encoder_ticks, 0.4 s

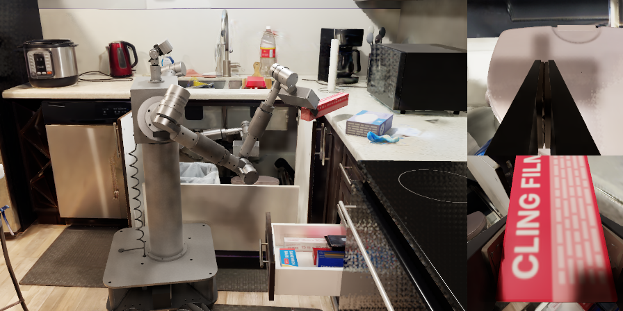R joints 153 -106 -62 -103 16 111 -17, 567 -138 986, 62 47 -63, 61 -79 0, 42. L joints 68 117 -107 -84 31 93 -79, 430 549 504, 9 40 -91, 98 -21 1, 0. Camera 25 -1707 1390, 14 93 -34, 99 -14 0
3794,841,1340,872,2228,3308,1849,42,2823,3385,827,1093,2399,3104,1146,0

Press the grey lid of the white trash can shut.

3877,907,1335,1132,2254,3167,1821,28,2745,3364,773,1242,2244,3052,1132,0
